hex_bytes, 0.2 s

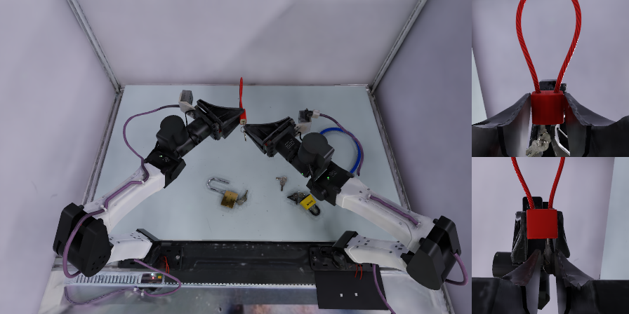R 36 621 455, -64 -1 77, 11 99 11, 14. L 3 613 496, 73 -9 68, 0 -99 -13, 32. Camera 966, 0 86 51, 100 0 0

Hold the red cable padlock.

7DD8087C8800800800FFF8128017FF800800800FF4
